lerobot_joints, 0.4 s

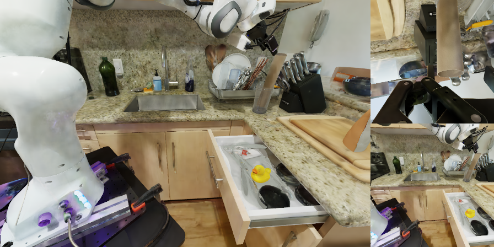R joints 32 31 -50 -96 39 167 1, 812 -180 329, 75 -28 -60, 50 83 23, 69. Camera 26 -439 346, 62 63 -46, 71 -70 0
{"j1.pos": 32.2, "j2.pos": 31.0, "j3.pos": -49.5, "j4.pos": -95.8, "j5.pos": 39.0, "j6.pos": 167.4, "j7.pos": 0.6, "grip.pos": 78}

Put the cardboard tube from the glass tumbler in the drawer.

{"j1.pos": 21.2, "j2.pos": 42.0, "j3.pos": -41.7, "j4.pos": -82.7, "j5.pos": 41.7, "j6.pos": 166.2, "j7.pos": 1.2, "grip.pos": 95}
